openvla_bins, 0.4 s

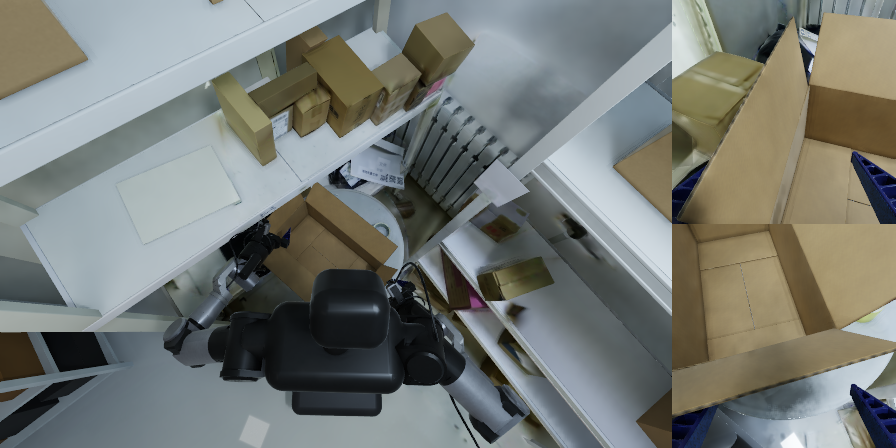R 192 252 1226, -42 -34 84, 81 -55 18, 103. L -238 1 1294, 36 -64 68, 92 38 -12, 103. Camera 1475, 0 -32 -95

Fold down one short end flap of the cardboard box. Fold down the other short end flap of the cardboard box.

84 92 139 125 134 122 255 173 156 122 90 112 131 255
